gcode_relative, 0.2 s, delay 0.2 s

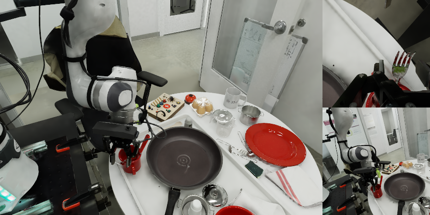R 299 8 119, -28 -32 -90, -76 65 0, 53. Camera 213 -458 751, 37 68 -64, 88 -48 0

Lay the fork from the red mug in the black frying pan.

G91 G1 X0.3 Y-0.2 Z-1.0 A-0.2 B-0.1 C0.1 S13.7
